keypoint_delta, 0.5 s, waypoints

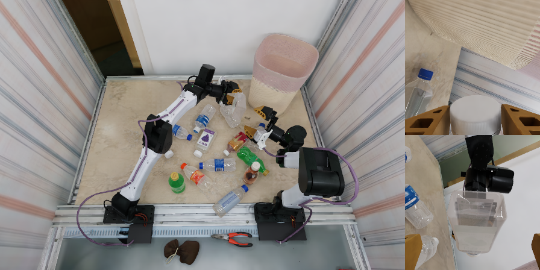R 192 747 497, -81 -7 58, 28 -92 27, 90. L 154 790 656, 94 33 3, 30 -91 28, 38. Camera 962, -1 87 49, 100 1 0

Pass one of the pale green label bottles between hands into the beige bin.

R452495539504513503506508515 L500500500499504499501496501
